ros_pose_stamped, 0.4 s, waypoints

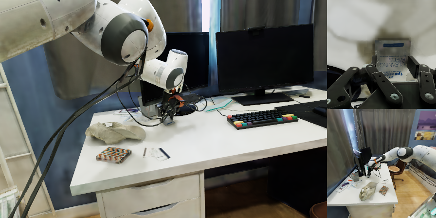R 708 393 24, 3 38 -93, -100 7 0, 56. Camera 122 -396 371, 56 78 -29, 79 -60 -8
pose: {position: {x: 0.7078, y: 0.3928, z: 0.0241}, orientation: {x: -0.668, y: 0.719, z: 0.130, w: 0.141}}
gripper: {position: 0.0564}

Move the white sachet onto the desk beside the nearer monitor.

pose: {position: {x: 0.7064, y: 0.3919, z: 0.0256}, orientation: {x: -0.665, y: 0.721, z: 0.131, w: 0.140}}
gripper: {position: 0.0182}
